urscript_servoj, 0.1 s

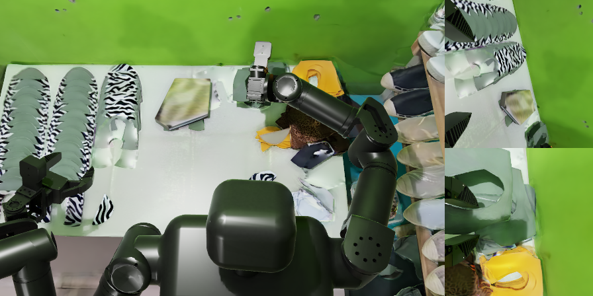R joints -78 -24 82 -82 -138 25 -86, 565 -94 89, 40 -23 -89, -17 -97 17, 41. L joints 48 29 86 -148 48 62 -53, 264 443 234, 76 -30 -57, -38 -93 -2, 94. Camera -24 45 1207, 32 1 -95, 1 -100 0
servoj([-1.3648, -0.4162, 1.4350, -1.4340, -2.4007, 0.4329, -1.5045]) # right
rq_move(144) # right
servoj([0.8455, 0.5022, 1.4978, -2.5804, 0.8356, 1.0801, -0.9336]) # left
rq_move(0) # left

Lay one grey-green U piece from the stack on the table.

servoj([-1.4496, -0.4569, 1.5481, -1.5250, -2.4273, 0.4904, -1.3976]) # right
rq_move(186) # right
